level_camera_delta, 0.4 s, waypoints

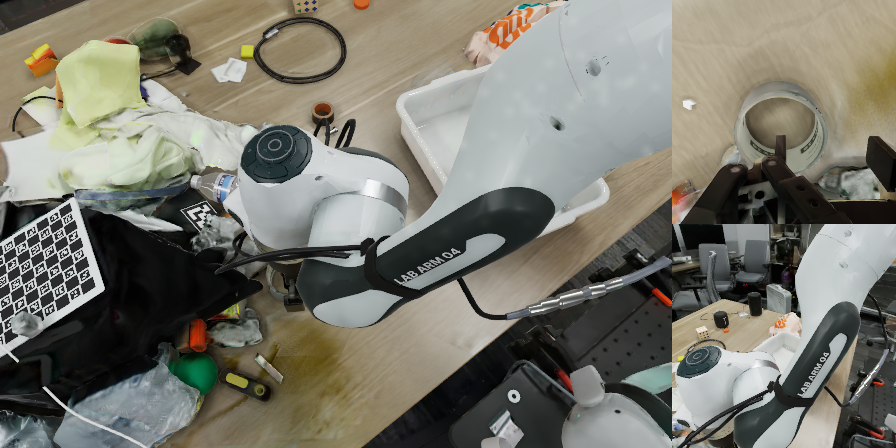R -64 702 253, -1 100 0, 10 0 -100, 60. Camera 794, 0 89 45, 100 0 0

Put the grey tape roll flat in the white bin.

R492503489501500499501
